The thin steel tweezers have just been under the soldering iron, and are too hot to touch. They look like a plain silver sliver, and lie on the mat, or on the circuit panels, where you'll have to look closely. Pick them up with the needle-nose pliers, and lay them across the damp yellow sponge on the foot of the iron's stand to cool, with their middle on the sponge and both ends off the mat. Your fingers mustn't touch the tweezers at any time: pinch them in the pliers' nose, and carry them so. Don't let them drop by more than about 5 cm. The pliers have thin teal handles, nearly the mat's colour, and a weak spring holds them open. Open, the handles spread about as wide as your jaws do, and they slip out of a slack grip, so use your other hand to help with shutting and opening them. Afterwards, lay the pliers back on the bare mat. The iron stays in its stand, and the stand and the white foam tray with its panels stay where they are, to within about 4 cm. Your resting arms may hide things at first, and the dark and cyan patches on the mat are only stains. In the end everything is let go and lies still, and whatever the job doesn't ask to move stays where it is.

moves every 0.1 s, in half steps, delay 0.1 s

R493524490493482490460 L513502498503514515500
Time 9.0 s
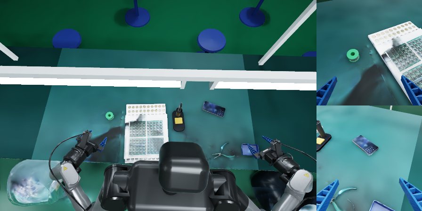C570 R638767296465558574591500542101e615723201 L408768306534557575592498460101e421744204

R484550479489464479460 L528504499508530531500
R476572470483442470460 L546508497512548545500e479470483
R469584463479424468460e550452556 L552510495516560554500e471458478
R469584463481416471471e555450574 L556512490516566558500
R472590456479412475486 L553512494520568556500
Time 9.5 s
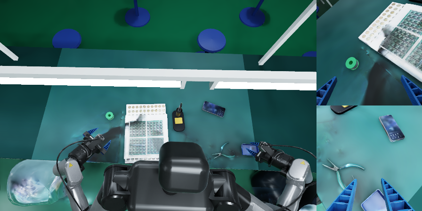C570 R633782289451575545558489581035e622719211 L417770306539563567563535431101e417739202

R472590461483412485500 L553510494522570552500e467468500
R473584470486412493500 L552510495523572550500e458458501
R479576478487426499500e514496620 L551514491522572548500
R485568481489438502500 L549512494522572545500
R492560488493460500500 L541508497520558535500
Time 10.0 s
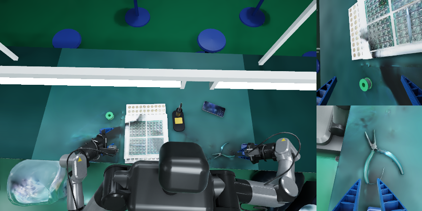C570 R626805278444583493485498599027e628717236 L430773304547571553486565425101e410733203

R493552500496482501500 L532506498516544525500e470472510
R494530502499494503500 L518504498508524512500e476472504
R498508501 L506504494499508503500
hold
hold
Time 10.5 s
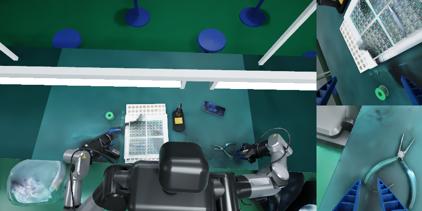C570 R625813277445582484472500596027e626721248 L435774304549573547458567439101e405729205

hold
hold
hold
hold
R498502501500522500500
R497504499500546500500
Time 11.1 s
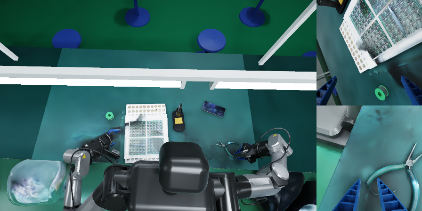C570 R625813278444582486475499597027e626721246 L435774304549573547458567439101e405729205

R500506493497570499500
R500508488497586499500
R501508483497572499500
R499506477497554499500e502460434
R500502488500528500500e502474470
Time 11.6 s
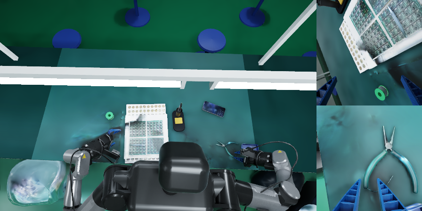C570 R625815279447582522537499593027e628715227 L435774304549573547458567439101e405729205

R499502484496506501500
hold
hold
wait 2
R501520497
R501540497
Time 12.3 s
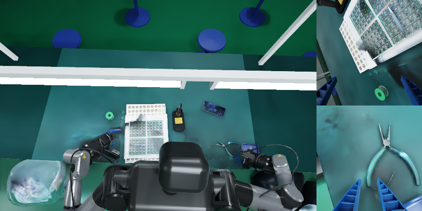C570 R625815277449582525543500590027e628712224 L435774304549573547458567439101e405729205

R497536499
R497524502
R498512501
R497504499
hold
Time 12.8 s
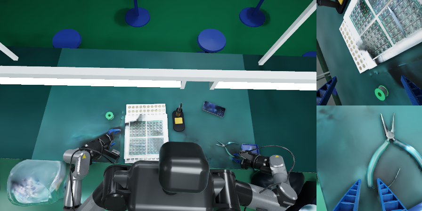C570 R625822277449582524544500590027e627718226 L435774304549573547458567439101e405729205

hold
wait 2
R500500500500500500473 L507500500503510505500
R500500500500500500473 L512502500508520509500
R500500500500500500487 L520504501514532515500
R500500500500500500490 L526506500516540518500e478484517
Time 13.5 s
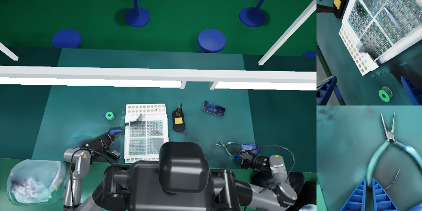C570 R625822277448582525543500590011e627717225 L437774303550574545448567447101e404729206

R483476504500500500490 L530508502519546521500e474480522
R467452507500500500490 L532510498520552523500
R429440515499494498490 L536508500521554522500
R396442520497488495490 L534508502522552519500
R374448522497482495490 L534508502523554516500
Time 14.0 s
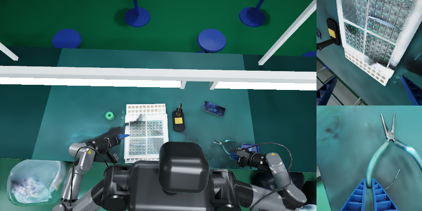C570 R614813280450583524542500591011e629706224 L444777303553577534420560490101e399727212

R370456520496480493490 L533508500523554516500
R367464519496482493490 L533510500523552516500e478488536
R367468519496480493490e504476557 L533512500523554514500e479488537
R371472522498480494490e501512542 L533512500525554513500
R368472528501480494490 L534512502524554511500
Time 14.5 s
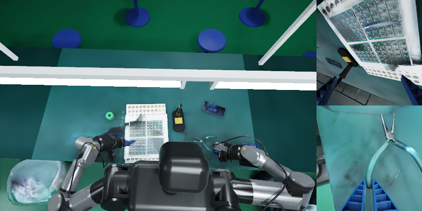C570 R583804285453588512529503596011e631694236 L453780302557579523421544543101e395726221

R358472528501480494490 L534512502524554511500
R354472528502480496490 L534514504524554508500
R352474525502480496490 L534516502526554507500
R353478519502480496490 L536516500525554505500e493500548
R349480517502478496490e416630598 L539518501525554505500e493502552
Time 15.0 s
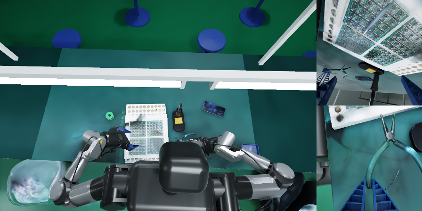C570 R549799289459591503514503599011e626717248 L462784302559580512452523585101e393728232

R350482511501478494490e395606614 L537520502524554504500
R351486506501480494490 L540524503524554501500
R355490504501480494490 L544528502526554500500
R359498499500478493490 L549538502516532499500
R363502498502478492490e359502599 L550544503504510499500e517524530
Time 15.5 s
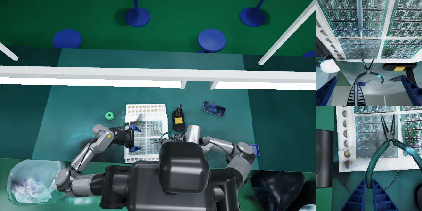C570 R513797290465594496498504600011e599741274 L472791301560580501497501600101e395732244

R395514497501486494490e397484572 L539538501e511514521
R428524499502490496490 L524532501
R467518500 L514516503
R488504500e489494509 L507502503
L503498505
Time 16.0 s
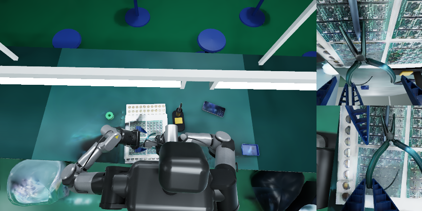C570 R493801290469595493488504599011e577741286 L478799301560580499500501600101e398736247

L503498505
L503498505
L502498503
hold
hold
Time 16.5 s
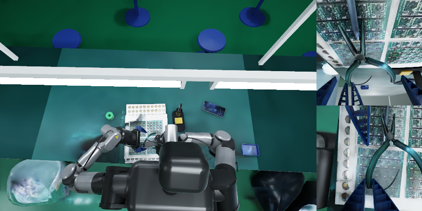C570 R493801290469595493488503599011e577740287 L478799301560580500500500600101e398737248

hold
R498512501495498496490 L514528503495502496500
R498524504491496494490 L525558505490502495500
R498524504495498496490e490478521 L526558500491502497500
R498518501e499472524 L519544497
R505510504 L509522499e503502508
L502506499e494494506
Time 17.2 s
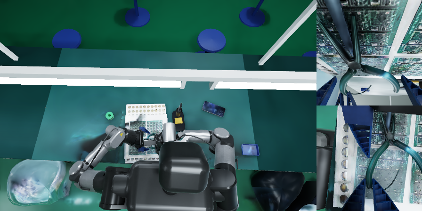C570 R493805290472595489487508599011e576737290 L483810302562578495501505600101e403743251

hold
hold
hold
R500502500 L500502493500500500460
R501502497 L498502487500500500460
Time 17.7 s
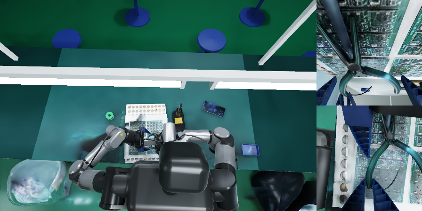C570 R493805290472595489487508599011e576737291 L483810302562578495502505600101e403742251

R499502496e499476517 L499500484500500500460
R499500491e498468523 L500500488501498502460
R501498497 L501498494500498500460e487486502
L501498497502500499460e490486507
hold
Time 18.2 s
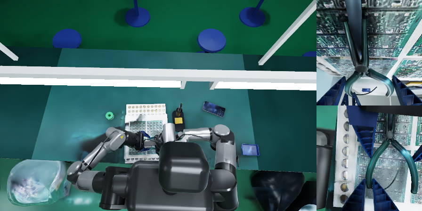C570 R493806290472595489487508599011e576733293 L483811299562578496501505600073e402741250

hold
hold
R518488505 L519488507
R536478512503502501490 L538476514503502501490
R565480522512508500490 L570476526512508500490
R585486524516512499490e583460492 L592482531516512499490
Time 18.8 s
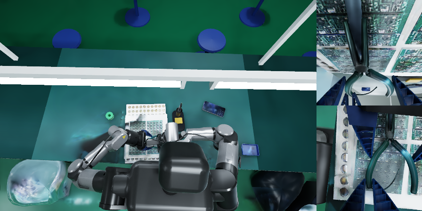C570 R498803292472596492489505599011e582730293 L489808301562579497502503600073e403742254

R596492523516512499490e591458482 L602488532518514498490e547524565
R597496528518510498490 L604490535519514497490e551520567
R596500526518512498490 L603494533518516498490
R596502526518512498490 L603496533518516498490
R595506529518512498490 L601500535518514498490
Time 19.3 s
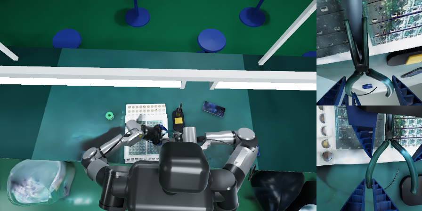C570 R523802299474596510500489599011e603722285 L515805310563578502514486598072e417748268

R594508532517512496490 L601502537518514498490
R594508534515512497490 L599502538515514497490e570494564
R593508537517512496490 L598502541517512496490e570484567
R592512543517512496490e543482441 L597506547517512496490
R589516545514512496490e536486446 L595510548515514497490
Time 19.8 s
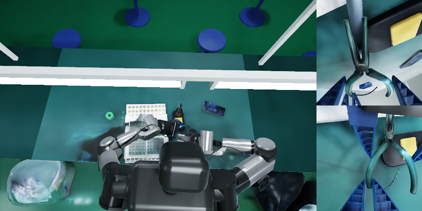C570 R547804309479594528510473596011e619715272 L540806321566575507523470593072e436749282

R573518546511510498490 L577514548511510498490
R557518544506506498490 L560516545506504498490e563468545
R535512532 L535512532e538466540
R519506521 L518508520
R507502510 L508504509
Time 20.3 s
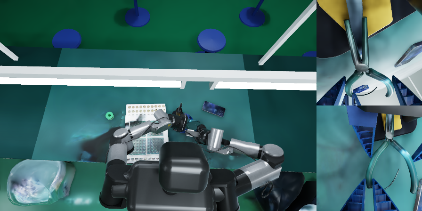C570 R561808318482592535515467593011e623712265 L555809331568573508528464589072e451744292

R502500503
hold
hold
L500500500501500502529
L500500500501500502530
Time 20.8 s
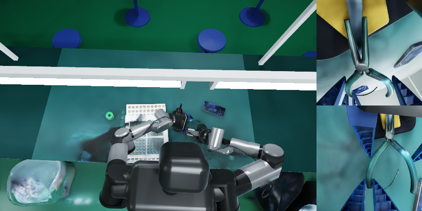C570 R562809319482592535515467593011e623712265 L556809332568573509528464589074e453744292

L500500500500502500524
L500498500500500500506
L497500502
hold
hold
